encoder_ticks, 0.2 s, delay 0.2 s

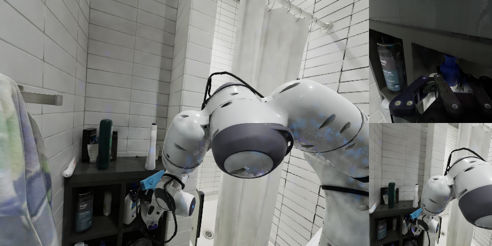R joints 71 67 -40 -107 -164 123 31, 666 351 169, 87 46 -16, 47 -88 2, 30. Camera -23 520 583, 84 -54 -7, -53 -84 10
2854,2810,1590,828,184,3452,2400,30

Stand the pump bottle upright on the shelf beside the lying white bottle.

2855,2818,1587,831,189,3462,2420,0
